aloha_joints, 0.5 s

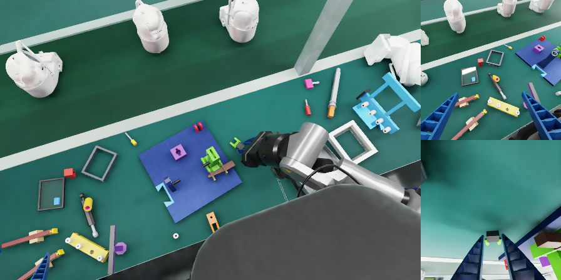R joints -11 -42 30 -106 150 -57 -81, 375 -165 19, 43 24 -87, -50 87 0, 27. L joints 30 25 54 -124 -86 -78 -39, 242 405 237, 74 -33 -59, -39 -92 2, 101. Camera 144 23 878, 31 -11 -94, -33 -95 0
[0.532, 0.442, 0.938, -2.165, -1.500, -1.367, -0.685, 1.00, -0.199, -0.731, 0.530, -1.858, 2.617, -0.990, -1.410, 0.27]

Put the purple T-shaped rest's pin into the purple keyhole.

[0.532, 0.442, 0.938, -2.165, -1.500, -1.367, -0.685, 1.00, -0.176, -0.767, 0.510, -1.936, 2.605, -1.028, -1.388, 0.26]
